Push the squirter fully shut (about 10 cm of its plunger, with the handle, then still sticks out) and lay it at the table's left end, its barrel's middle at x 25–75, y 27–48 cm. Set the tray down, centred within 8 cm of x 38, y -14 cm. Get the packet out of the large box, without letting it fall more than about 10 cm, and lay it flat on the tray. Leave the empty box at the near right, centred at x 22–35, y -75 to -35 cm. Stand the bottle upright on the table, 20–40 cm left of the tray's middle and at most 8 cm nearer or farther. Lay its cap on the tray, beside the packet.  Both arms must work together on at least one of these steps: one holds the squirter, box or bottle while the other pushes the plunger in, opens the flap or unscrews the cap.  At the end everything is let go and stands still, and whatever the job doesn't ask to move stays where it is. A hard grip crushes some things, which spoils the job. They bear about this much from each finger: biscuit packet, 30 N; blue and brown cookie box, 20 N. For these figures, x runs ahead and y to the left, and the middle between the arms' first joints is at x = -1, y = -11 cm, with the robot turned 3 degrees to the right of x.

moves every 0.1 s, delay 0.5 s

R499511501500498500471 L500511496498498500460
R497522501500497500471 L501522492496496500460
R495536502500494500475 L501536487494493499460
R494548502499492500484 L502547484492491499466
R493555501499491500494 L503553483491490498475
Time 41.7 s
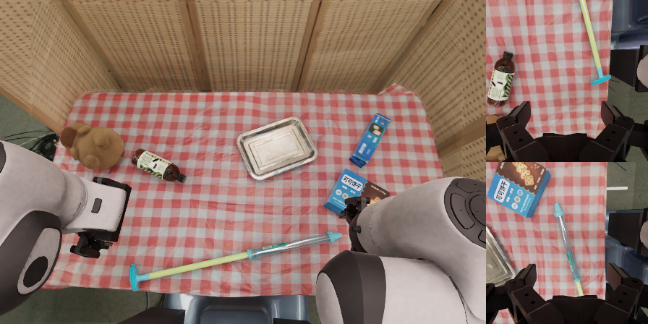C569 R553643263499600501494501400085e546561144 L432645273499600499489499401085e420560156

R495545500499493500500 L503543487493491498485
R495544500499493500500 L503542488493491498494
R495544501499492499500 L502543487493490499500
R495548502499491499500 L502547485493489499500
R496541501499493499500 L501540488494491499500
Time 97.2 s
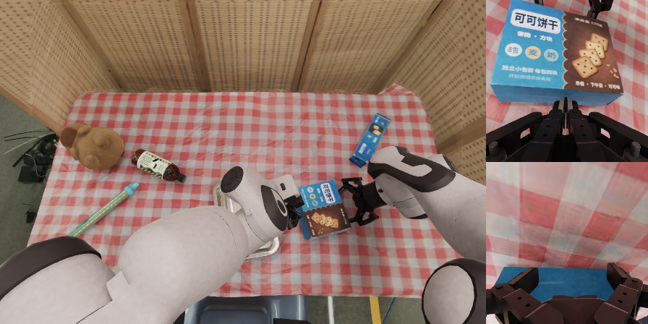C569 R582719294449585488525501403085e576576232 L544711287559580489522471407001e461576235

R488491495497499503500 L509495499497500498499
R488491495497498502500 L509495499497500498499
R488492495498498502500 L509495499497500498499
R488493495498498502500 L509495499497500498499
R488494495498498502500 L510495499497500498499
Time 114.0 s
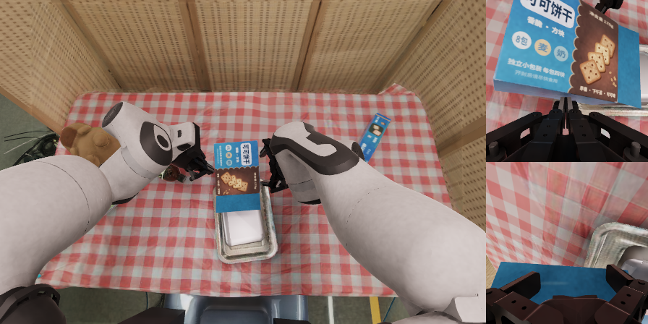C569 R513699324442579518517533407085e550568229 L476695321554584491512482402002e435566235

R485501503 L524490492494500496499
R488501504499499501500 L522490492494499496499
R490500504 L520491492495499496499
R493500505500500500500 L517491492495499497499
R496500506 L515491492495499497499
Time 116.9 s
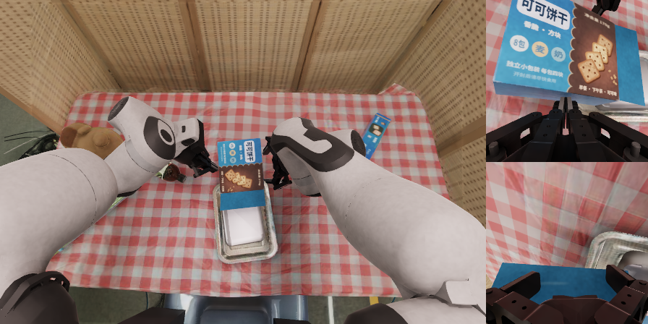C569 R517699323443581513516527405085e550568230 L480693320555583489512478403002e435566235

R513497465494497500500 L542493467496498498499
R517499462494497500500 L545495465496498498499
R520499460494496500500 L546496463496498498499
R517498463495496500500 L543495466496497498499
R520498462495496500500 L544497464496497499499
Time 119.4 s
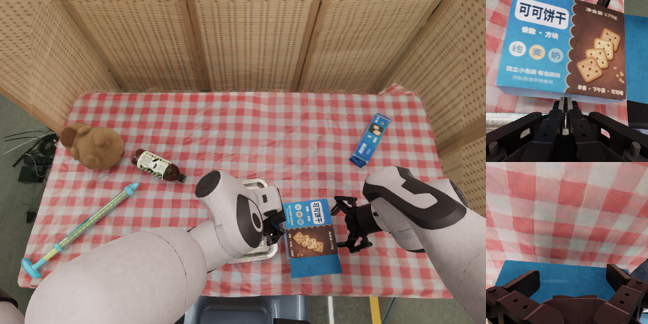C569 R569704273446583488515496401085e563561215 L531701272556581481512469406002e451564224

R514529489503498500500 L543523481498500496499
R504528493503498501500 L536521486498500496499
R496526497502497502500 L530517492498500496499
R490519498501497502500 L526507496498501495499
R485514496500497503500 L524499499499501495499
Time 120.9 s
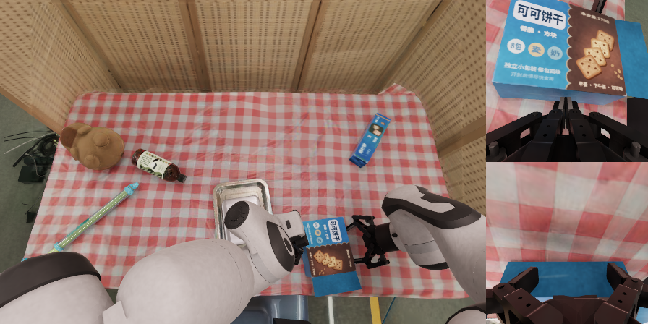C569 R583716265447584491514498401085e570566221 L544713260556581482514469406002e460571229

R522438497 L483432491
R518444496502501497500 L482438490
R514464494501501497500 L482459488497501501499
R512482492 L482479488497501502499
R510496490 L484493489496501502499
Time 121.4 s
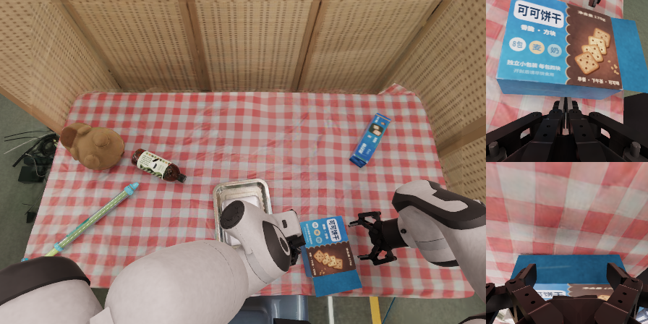C569 R587707267445583491515499401085e569563217 L542707261557580482514468406002e457568226

R510503489 L486500491496501503499
R510504489 L489501493496501502499
R510503491 L490499494496501502499
R508502495 L492498496497501501499
R505501499 L494497497
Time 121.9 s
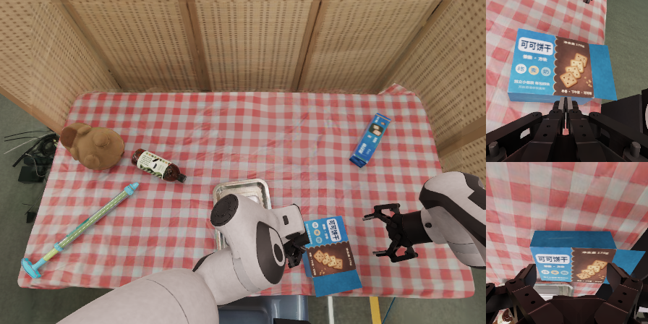C569 R589692269446584493515501401085e566558207 L541691260559579483514469406002e449560216

R502500501 L497497498
R500500502 L500497498
R500500502 L501498498
R499500502 L502500499
L502501499
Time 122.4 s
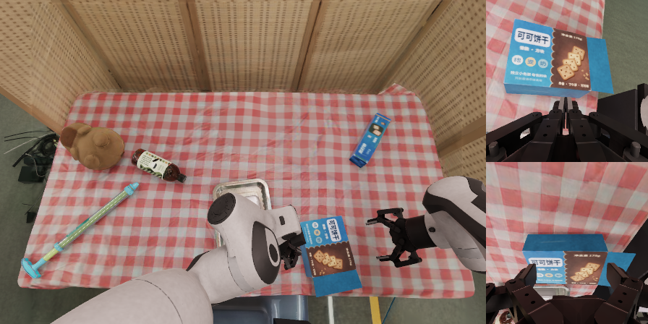C569 R591693265447584492514499401085e566558207 L538692259557579480514466407002e448559215

R498500501
hold
L500501501
L500501502
L500501502
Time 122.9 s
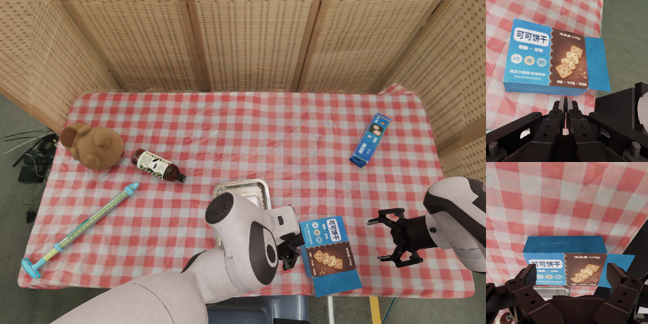C569 R592693266447585492514499401085e566558207 L538691258557579479514466407002e447559214

L501501501
hold
hold
hold
hold
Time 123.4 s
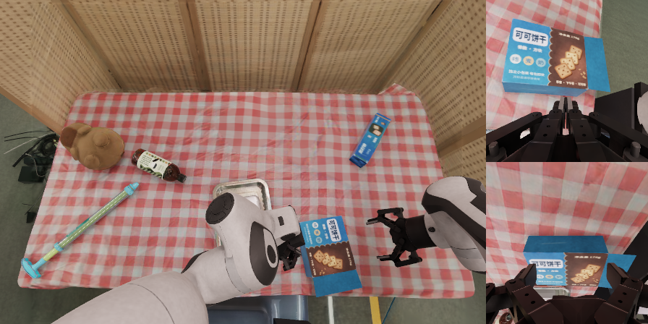C569 R591693266448585492515500401085e566558206 L538691258557579479514466407002e447559214

L500501501
R501500500500500501470 L492496507501501502540
R501500500500500501470 L483490513502502503540
R501500500500500501474 L472484520503504504540
R501500500500500500484 L464478523504505505540
R501500500500500500494 L458475523503506505540
L466478514502504504540
L465481513502505505540
L463485513503507507536
L458486516504508509527
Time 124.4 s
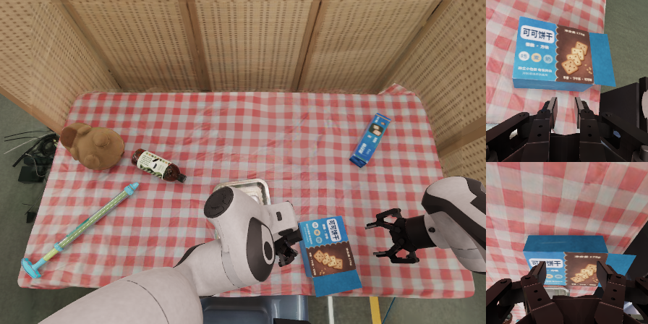C569 R591693266448585492515500401055e566558206 L533690264553582480512470406031e445558214

L466488512502506507519
R496497502500502499500 L465490514503507507510
R493493504499505498500 L463492515504508508500
R490490505499507497500 L459494519505510510500
R489490505499507496500 L467494515503508508500
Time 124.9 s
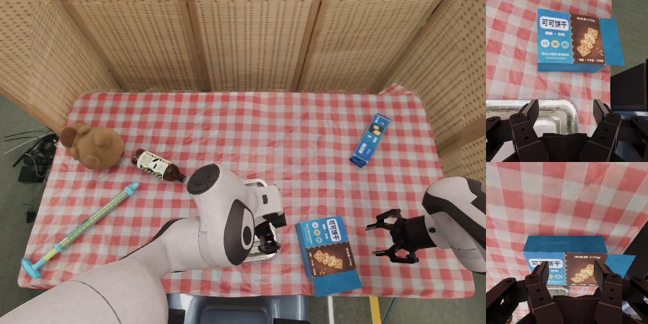C569 R592693266448585492515500401055e566558206 L520684272545587481507476403075e440556211

R484485507498510494500 L467493516503508508500
R479481508497514493500 L466493519504509509500
R475477509497516491500 L461494522505510510500
R478480506497514492500 L469493518503508508500
R477478505497514492500 L467494519503508508500
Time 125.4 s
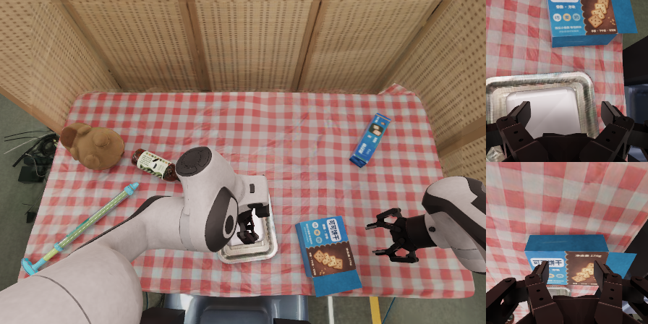C569 R591691267449586493512499401055e564557204 L506683280533593484499483401085e437555210

R478478504497515491500 L466494521504509509500
R477477505496516490500 L461494524505510510500
R481481503497513491500 L469494519504508508500
R480480503497514491500 L467495520504509509500
R480480504497515490500 L465496521504510509500
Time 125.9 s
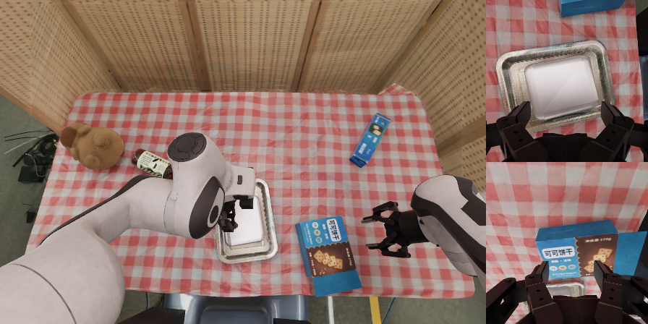C569 R584685271454589498499497400055e559554197 L494683287522597487492488401085e435555210

R478478505496517490500 L461496524504512511500
R482482504497514491500 L468496520503509508500
R481481504497514491500 L467497522503510509500
R481481504497515491500 L465498524504511509500
R480479505497517490500 L461499527504512511500
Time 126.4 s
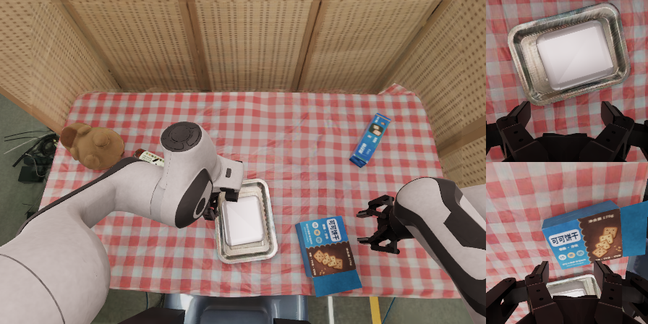C569 R578678274462593501483494402055e553552188 L482683295509599493483494402085e434555211

R483483504498514491500 L468499523503510508500
R482482504498514491500 L468501525503510508500
R482481504497515490500 L466502526504511509500
R480479505497517490500 L462503530505512510500
R483483504497514491500 L470502525504510507500
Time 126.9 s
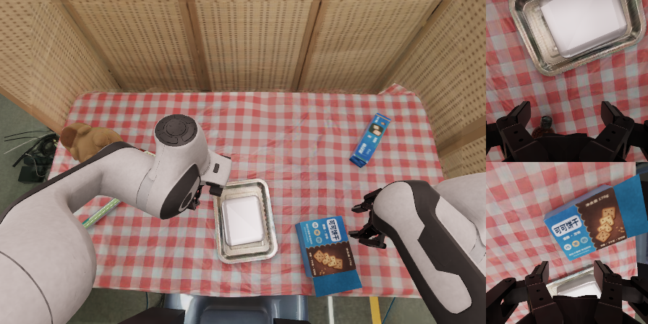C569 R571671277471596503467493406055e548552180 L468682303496600499473498404085e432555212

R486485503498512493500 L470506526504509506500
R489486502498511494500 L468509528504508506500
R490487502497511494500 L464512531504509506500
R492490501497509495500 L472511526503507504500
R495492501497506497500 L473515525502506503500
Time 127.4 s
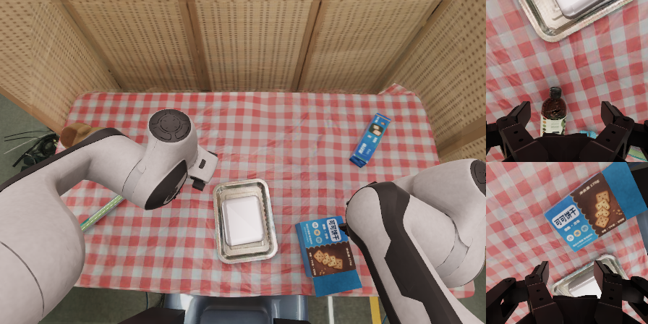C569 R563664279482598504452494412055e544552174 L455682311485599505463499407085e431556215

R498494500498504498500 L475516524501505502500
R500495499498504499500 L476517524501504502500
R500496499498503499500 L477516523501504501500
R500496499498503499500 L480514521501504501500
R500496499498502499500 L484512519501504501500
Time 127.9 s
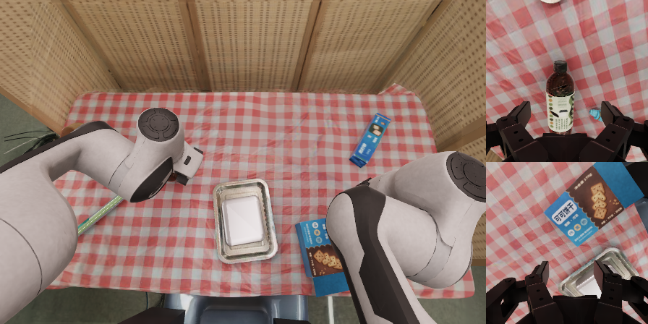C569 R560661281487599505444497417055e542553171 L444685318479597510458501409085e430557219

R499496500 L487509517501503501500
R500498500 L490508515501503501500
L491506514501503501500
L491506513501503501500
L490506513500503501500
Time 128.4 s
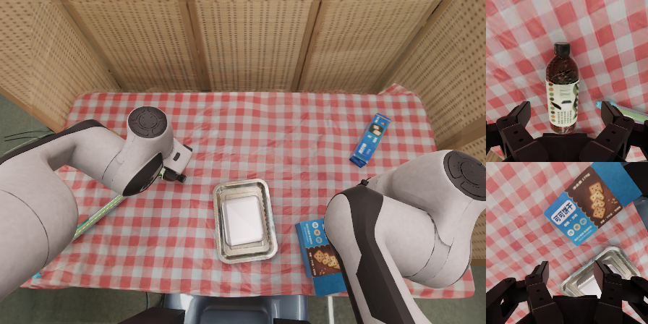C569 R560661281488599504443496418055e541553171 L436691323478597511456500410085e430560225

L490506513
L491504512
L494503510
L496501509
L497500508501503500500
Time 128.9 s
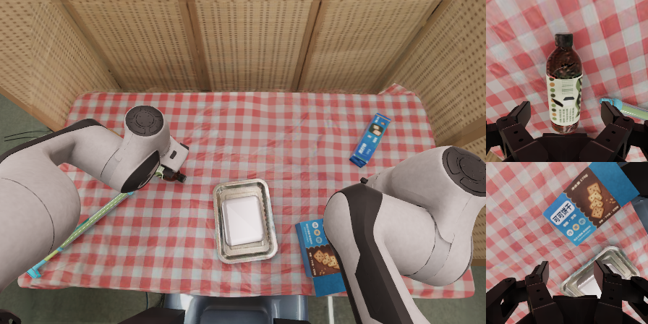C569 R560660281488599503442496419055e541553171 L434693326478597511456500410085e430561228

L497500508501503500500
L497500508
L497500506
L499501504
L501501502
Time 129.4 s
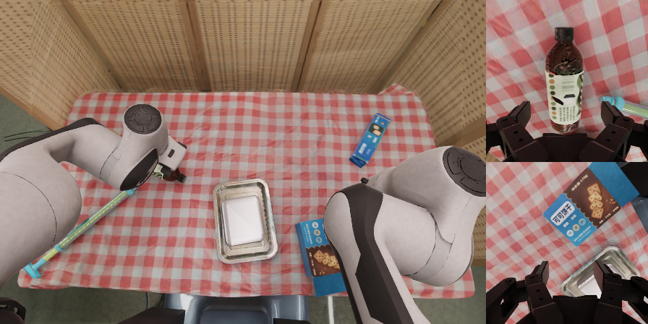C569 R560660281489599503442496419055e541553171 L432694327477597511456500410085e430562230

L502501501
L502500500
hold
hold
hold
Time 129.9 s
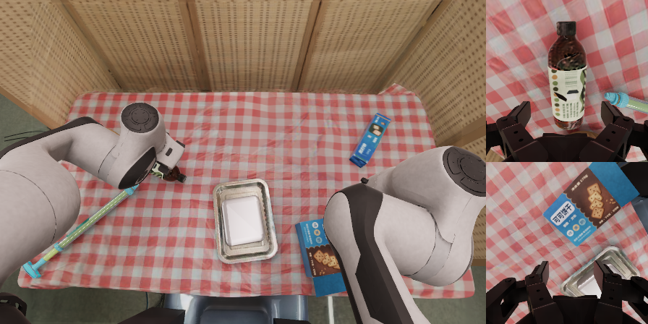C569 R560660281489599503442496419055e541553171 L431694329478597512454500411085e430562230

hold
hold
L498506500
L497513500
L493526502
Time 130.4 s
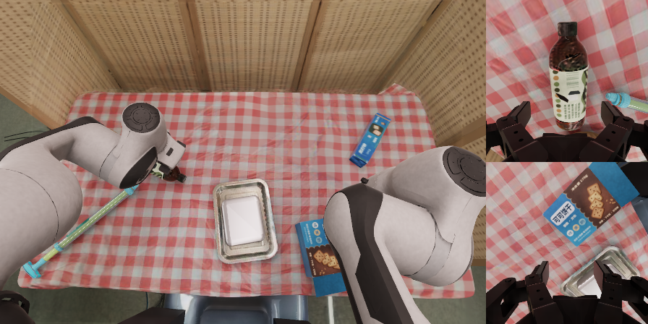C569 R560660281489599503442496419055e541553171 L432695329478597512453500412085e430563231

L492535503
L492533503
L493531504
L494527505
L495522506501498501500
L495519506
L496516505
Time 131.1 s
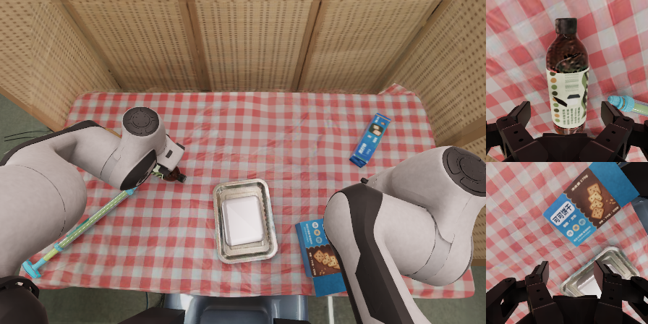C569 R560660280488599503442496419055e541553171 L430702329478597512453500412085e430565235

L497513505
L498512504
L498511504
L498511503
L498510503
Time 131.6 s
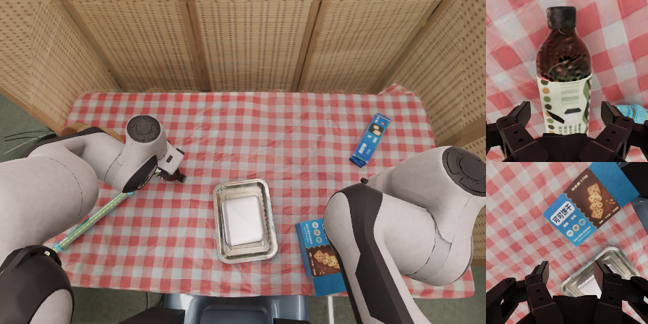C569 R560660280488599503442496419055e541553171 L427711330478597511453499412085e431569241

L498508503
L499505503
L500503503
L500501502
hold
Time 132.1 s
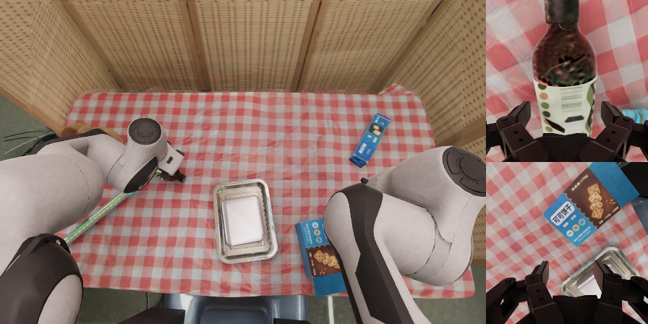C569 R560660280488599503442496419055e541553171 L427714330478597511453499412085e431571243

hold
hold
hold
hold
hold
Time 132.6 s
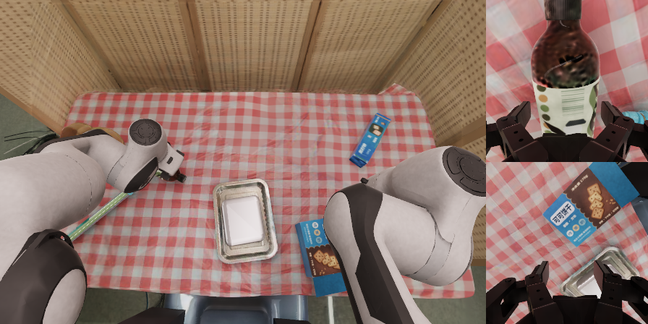C569 R560660280488599503442496419055e541553171 L426715331477597512454500411085e432572244

hold
hold
L500500500500500499460
L500500500500500499460
L500500500500500499460
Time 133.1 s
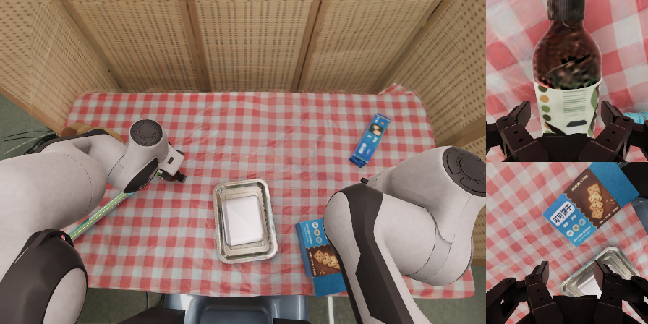C569 R560660280488599503442496419055e541553171 L426715331477597512455500411085e432572244

L500500500500500500460
L501500500500500500460
L501500499500500500460
L501500499500500500460
L501500499500500500460
hold
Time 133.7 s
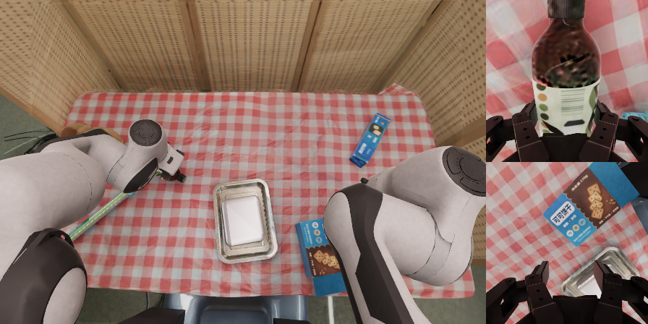C569 R560660280488599503442496419055e541553171 L426715331477597512455501411061e431572244

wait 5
L501492499500499498490
L501483499499499496490
L503470497499497491490
L503456495498496486490
L503451489498495482490
L501449482497494479490
L502455474497493477490
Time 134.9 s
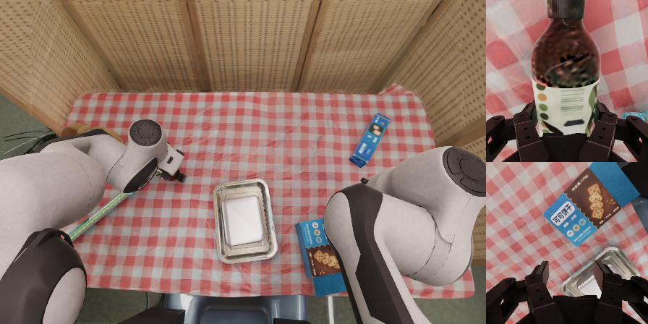C569 R560660281489599503442496419055e541553171 L426715331478597512455501411061e430572244

L505462468496493475490
R487499501500501500500 L508467466497494474490
R475498502500502499500 L510470467497494474490
R461497503499503499500 L510473471498495477490
R450496504499504498500 L509475475499496479490
